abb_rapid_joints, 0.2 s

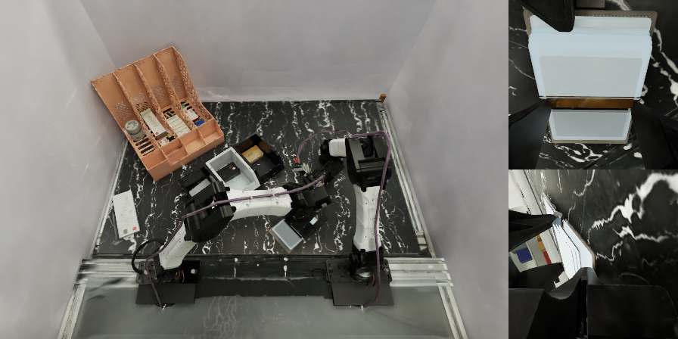R joints 7 132 78 -75 -50 -48, 227 -162 12, -50 70 -51, 31 -40 -86, 0. L joints -71 124 94 -43 -7 -21, 153 -119 25, 20 -23 -95, -75 -66 1, 85. Camera -182 10 962, 51 1 -86, 0 -100 -2
T_ROB_R: MoveAbsJ [7.1,132.0,77.8,-74.6,-49.8,-47.6], vmax, fine, tool0;
T_ROB_R: g_MoveTo 0.0;
T_ROB_L: MoveAbsJ [-70.8,124.2,94.2,-43.0,-6.5,-20.7], vmax, fine, tool0;
T_ROB_L: g_MoveTo 84.5;

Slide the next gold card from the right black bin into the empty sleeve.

T_ROB_R: MoveAbsJ [7.1,132.0,77.6,-73.2,-49.3,-48.0], vmax, fine, tool0;
T_ROB_L: MoveAbsJ [-70.7,124.0,93.8,-42.5,-6.6,-20.6], vmax, fine, tool0;
T_ROB_L: g_MoveTo 80.8;
